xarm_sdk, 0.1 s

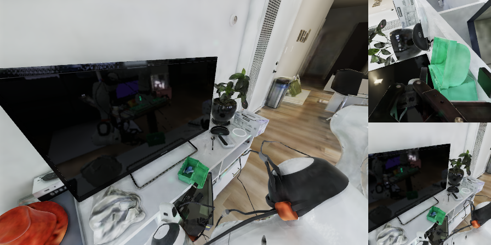R 344 352 43, 52 -84 -17, 11 27 -96, 70. Camera 49 577 684, 74 -40 -54, -47 -88 2
arm.set_servo_cartesian([344.0, 351.5, 43.5, -100.2, 13.5, -150.7])
arm.set_gripper_position(680)

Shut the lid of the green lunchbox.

arm.set_servo_cartesian([340.5, 352.5, 29.4, -92.7, 19.6, -147.2])
arm.set_gripper_position(682)
